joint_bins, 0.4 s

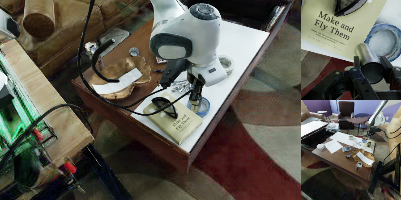R joints -24 68 -6 -94 23 162 13, 523 -322 128, 3 0 -100, 88 48 3, 34. Camera 148 -593 716, 34 52 -79, 76 -65 -10

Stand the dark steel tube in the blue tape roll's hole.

131 167 127 176 127 120 139 0
